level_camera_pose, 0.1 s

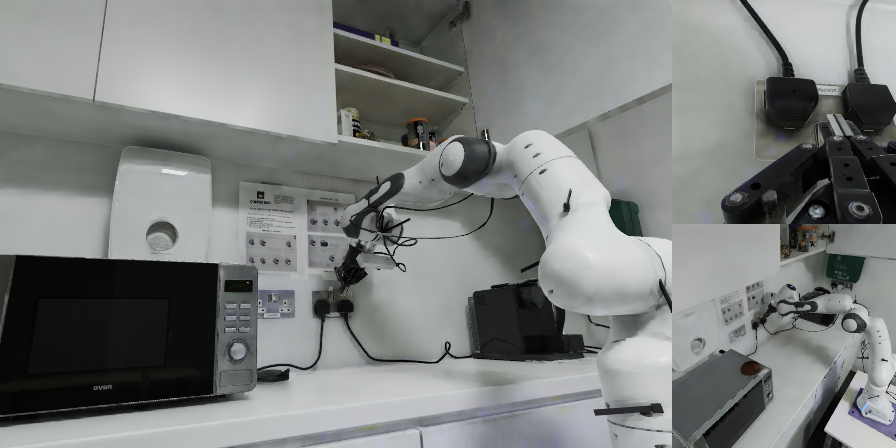R 27 -121 1305, -39 78 49, -80 -2 -60, 0. Camera 119, 1 -26 97, 100 4 0
R507470576461578549420498440000

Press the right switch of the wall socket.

R505471578461577551420499440000
